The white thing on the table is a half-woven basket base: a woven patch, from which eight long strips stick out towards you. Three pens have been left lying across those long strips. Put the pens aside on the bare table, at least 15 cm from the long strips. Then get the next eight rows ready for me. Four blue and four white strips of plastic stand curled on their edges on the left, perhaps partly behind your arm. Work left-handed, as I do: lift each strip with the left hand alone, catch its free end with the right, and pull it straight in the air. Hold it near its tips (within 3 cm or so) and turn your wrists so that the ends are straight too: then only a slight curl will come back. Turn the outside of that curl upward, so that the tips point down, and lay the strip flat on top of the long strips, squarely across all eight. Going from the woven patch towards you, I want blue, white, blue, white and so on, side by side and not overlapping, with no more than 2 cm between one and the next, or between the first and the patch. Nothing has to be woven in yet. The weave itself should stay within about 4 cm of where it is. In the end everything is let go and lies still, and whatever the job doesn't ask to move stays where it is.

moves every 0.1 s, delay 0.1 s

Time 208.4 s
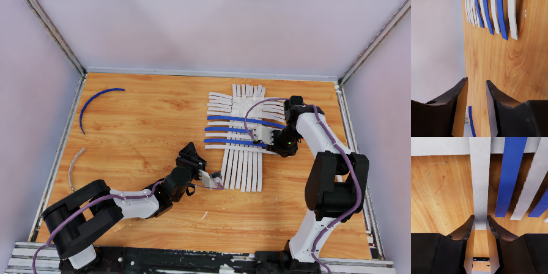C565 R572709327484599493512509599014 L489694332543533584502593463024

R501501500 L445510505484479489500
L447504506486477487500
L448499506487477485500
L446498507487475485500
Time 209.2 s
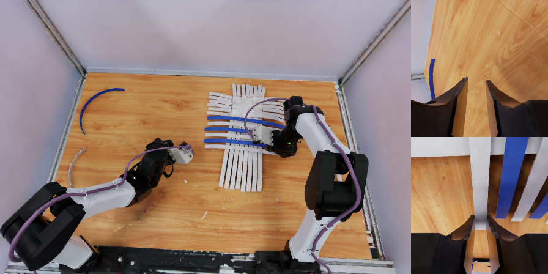C565 R572709327484598492512510599014 L459697339517549586541576449024

L451498505487477485500
L453494507489477484500
L455491508490477483500
L456490508490477483500
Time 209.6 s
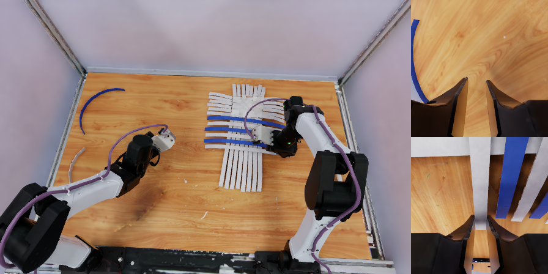C565 R572709327484598492512510599014 L443700341503559581562563453024

L456491507489478484500
L456491507489478484500
L456492506489478484500
L456494504488478484500
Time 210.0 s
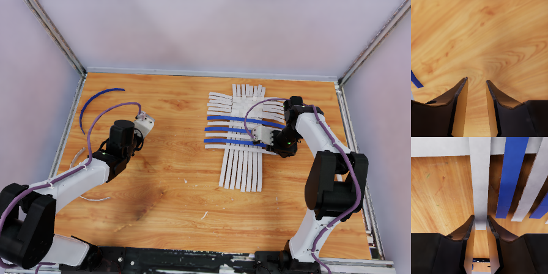C565 R572709327484598492512510599014 L428699345493566574580549464024

L456497503488478484500
L456502502486478484500
L456505500485478484500
L457506499484479484500
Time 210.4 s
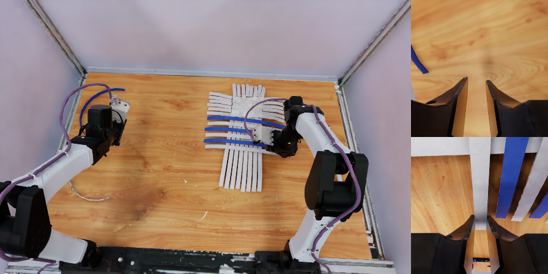C565 R572709327485599492512510599014 L413697349487574566592534481024

L458504499485479484500
L458502498485479484500
L458502497485478484500
L473501494488485488500
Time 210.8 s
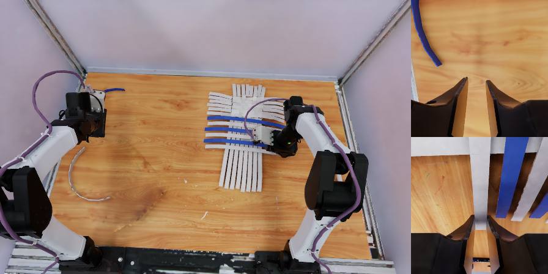C565 R572709327485599492512510599014 L398699353484583554598519499024

L476501492488486489500
L480501491489487489500
L478499495490487489500
L482499494492490492500
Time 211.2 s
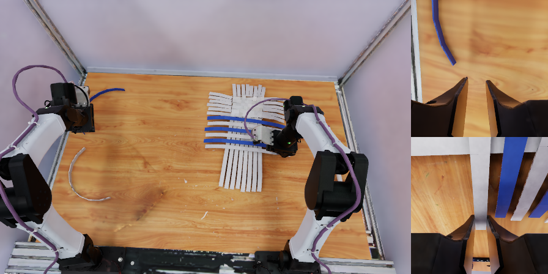C565 R572709327485599492512510599014 L389700355486589544599509514024

L483499491492491493500
L488498492492492494500
L488496495493493494500
L488496495494493494500
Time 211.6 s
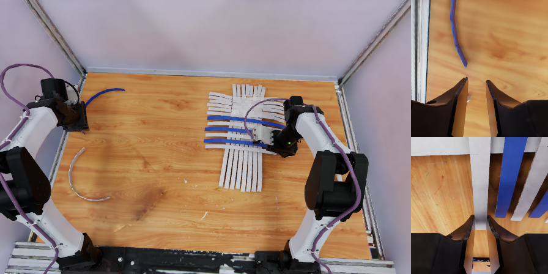C565 R572709327485599492512510599014 L385700355487591538598505521024

L488497492494493495500
L489497492494494495500
L490497493494494495500
L490496494495494495500
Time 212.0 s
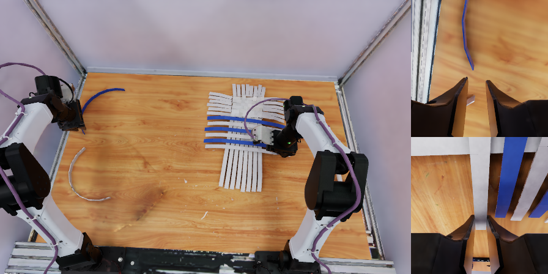C565 R572709327485599492512510599014 L381701355488593535597503526024

L492496493496496496500
L495496493496497497500
L498496493497498498500
L499495494497499498500
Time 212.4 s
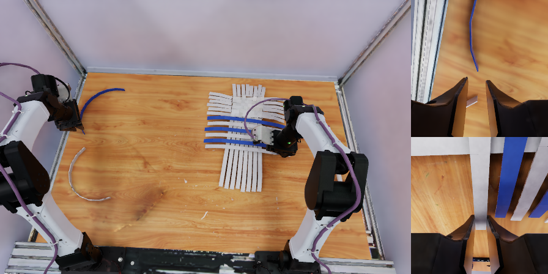C565 R572709327485599492512510599014 L379701355489594533596501529024

L498495494497499498500
L499495494497499498500
L498496495
L498498496
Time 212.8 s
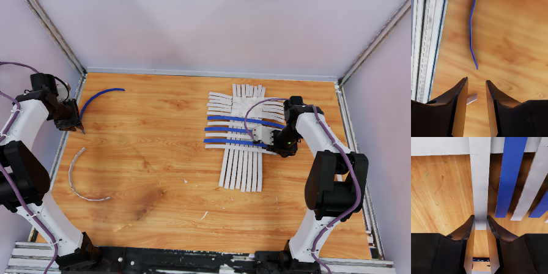C565 R572709327485599492512510599014 L380700355489594532596501529024

L499500497
hold
hold
hold
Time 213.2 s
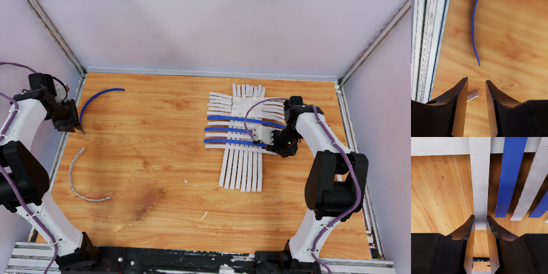C565 R572709327485599492512510599014 L379700353490595530595501530024

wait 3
R500500499500500500514 L499501502501500501506
R500500499500500500507 L499503502501500501506
R500496499500500500506 L498511505501500501505
R500493499 L496517508
